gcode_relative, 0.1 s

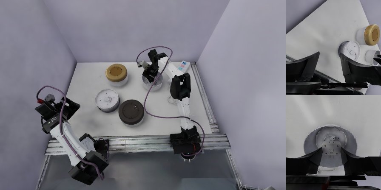R 481 -124 79, 20 32 -93, 91 -42 5, 65. L 201 402 162, 73 20 -65, 55 -73 40, 78. Camera -135 6 857, 51 -5 -86, -8 -100 2

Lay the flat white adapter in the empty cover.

T1 G91 G1 X-0.1 Y-0.3 Z-7.6 A-0.2 B0.6 C0.0 S23.7
T2 G91 G1 X0.0 Y0.0 Z0.0 A0.0 B0.0 C0.0 S78.9
